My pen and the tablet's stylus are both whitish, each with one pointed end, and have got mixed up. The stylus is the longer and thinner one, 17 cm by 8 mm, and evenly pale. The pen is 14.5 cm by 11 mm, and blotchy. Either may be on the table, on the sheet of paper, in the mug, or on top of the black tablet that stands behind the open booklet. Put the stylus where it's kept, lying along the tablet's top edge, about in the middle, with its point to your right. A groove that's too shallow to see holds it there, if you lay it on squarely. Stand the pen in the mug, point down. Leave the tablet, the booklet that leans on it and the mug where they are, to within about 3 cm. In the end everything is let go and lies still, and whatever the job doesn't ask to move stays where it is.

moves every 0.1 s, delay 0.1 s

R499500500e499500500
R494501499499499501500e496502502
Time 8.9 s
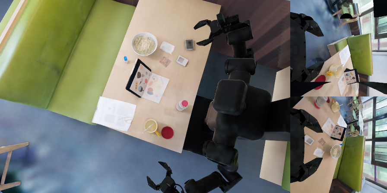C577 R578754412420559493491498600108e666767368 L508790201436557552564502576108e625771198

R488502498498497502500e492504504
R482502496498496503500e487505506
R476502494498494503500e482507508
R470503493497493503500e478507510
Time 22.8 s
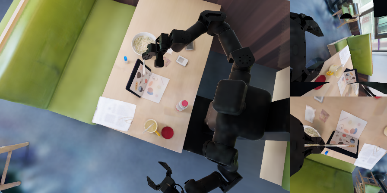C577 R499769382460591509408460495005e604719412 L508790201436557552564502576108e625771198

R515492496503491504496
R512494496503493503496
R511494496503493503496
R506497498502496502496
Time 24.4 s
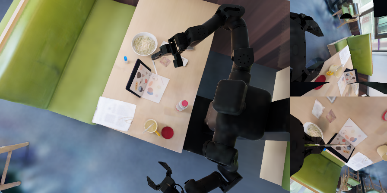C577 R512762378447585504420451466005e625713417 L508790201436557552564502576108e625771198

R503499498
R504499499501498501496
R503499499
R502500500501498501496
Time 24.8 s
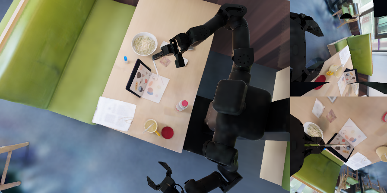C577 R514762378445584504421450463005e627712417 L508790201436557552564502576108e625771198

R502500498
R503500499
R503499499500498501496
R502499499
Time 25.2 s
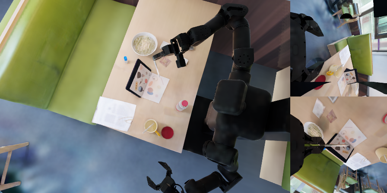C577 R514762377444583503423450462005e629712417 L508790201436557552564502576108e625771198

R503500499501498500496
R502499498
R502499499501499501496
R502498499501498502496
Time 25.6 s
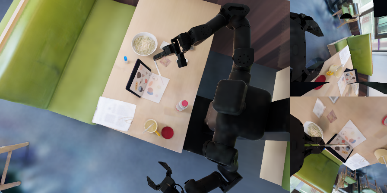C577 R515762377444583503424450460005e630711417 L508790201436557552564502576108e625771198

R502499499
hold
hold
hold
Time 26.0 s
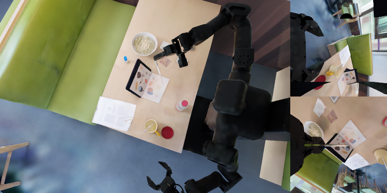C577 R516761377443582502425449458005e632711417 L508790201436557552564502576108e624771198

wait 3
L496498505498503502500e496500497
L484491519491511506500e486501489
L471483539482521511500e472501478
L466476560474532517500e459498470
L470475575468540522500e450493465
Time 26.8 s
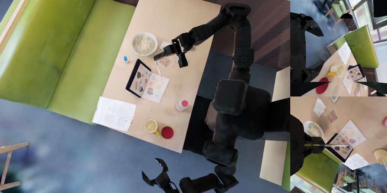C577 R516761377443582502425449458005e632711417 L500786211441561553577524559108e616771192

L481479583464545524500e444487464
L496488583461547524500e441480465
L509499573459547524500e442474469
L519510557460546522500e447469473
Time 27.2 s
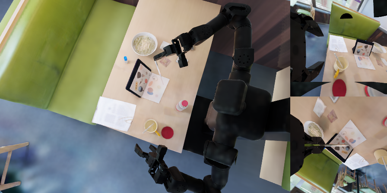C577 R516761377443582502425449458005e632711417 L494779242452572550574564479108e594764177

L524518538463542519500e454467478
L523521520468535515500e464469484
L518519509475526511500e473475489
L511512503485515506500e484484494
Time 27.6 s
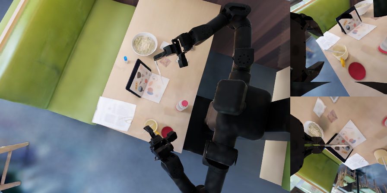C577 R516761377443582502425449458005e632711417 L502786255455582535528550418108e577753169

L506505501494506502500e494494498
hold
hold
hold
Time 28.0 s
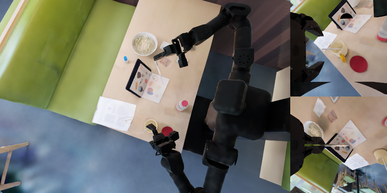C577 R516761377443582502425449458005e632711417 L504788255455584532519544412108e574749167

hold
L499503501500501500460
L497506502500501500460
L496508502500500500460
L497508502500500500460
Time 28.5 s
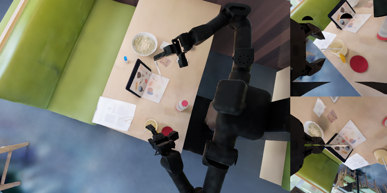C577 R516761377443582502425449458005e632711417 L503790256456584532518543412079e573749167

L498507502501501499460
L497506501501501499463
L497505500500500500476
L498505501500500500489
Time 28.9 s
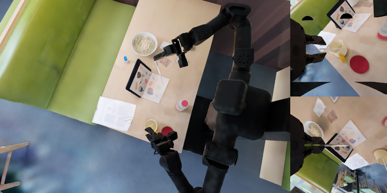C577 R516761377443582502425449458005e632711417 L502792257456584533517544412032e573749168

L499503501
L498502501
L498503501
L497504501
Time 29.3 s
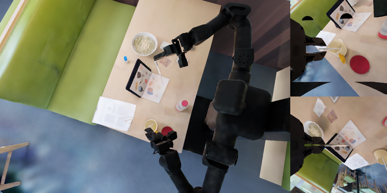C577 R516761377443582502425449458005e632711417 L502794257457584533517544412025e572749168

L497504501
L497503501
L497503502
L497503502
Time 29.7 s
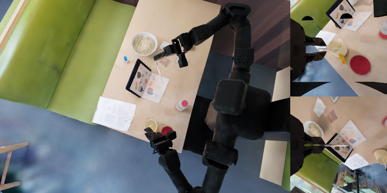C577 R516761377443582502425449458005e632711417 L501795258457584533517544412025e572750168

L497504501
L497504501
L497503501
L498501501
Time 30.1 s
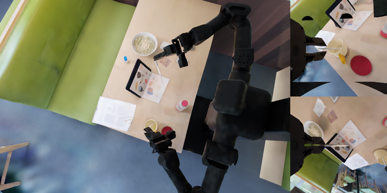C577 R516761377443582502425449458005e632711417 L501797258457584533517543411025e571750169

hold
hold
hold
L499500500500499500476
L499500500500500500476
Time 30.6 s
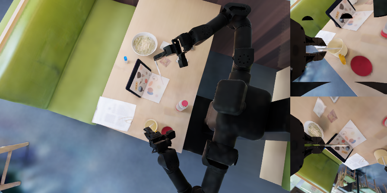C577 R516761377443582502425449458005e632711417 L500797258457584533517544412021e571750169

L500500500500500500484
L500500500500500500494
L501500500500500500494
L501500500500500500493
L499488499
L498476498
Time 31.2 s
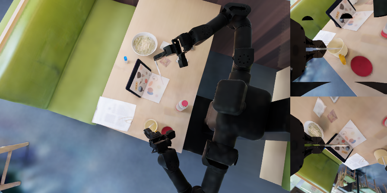C577 R516761377443582502425449458005e632711417 L500796258457584533517544412008e570750169

L491462494
L487455492
L485451490
L485451490
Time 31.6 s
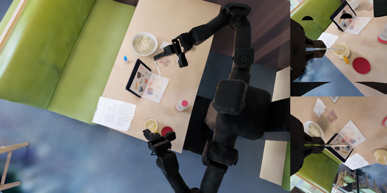C577 R516761377443582502425449458005e632711417 L498782256458584533518544412008e566744168

L488455501502496497493
L490459512504492492493
L491462522504491490493
L490463528505491490493
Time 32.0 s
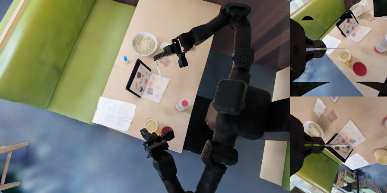C577 R516761377443582502425449458005e632711417 L495765258463587534528545415008e556735168

L493476521504495495493
L497490510e491496505
Le499493497
hold
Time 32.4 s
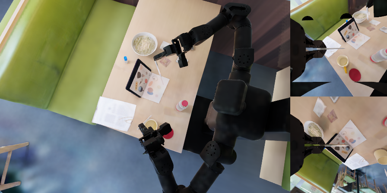C577 R516761377443582502425449458005e632711417 L493757264467588535536546419008e547735174

hold
hold
L498501502501500499493e498501502
L494502509504498496493e495505506
L488504519509496492493e490511513
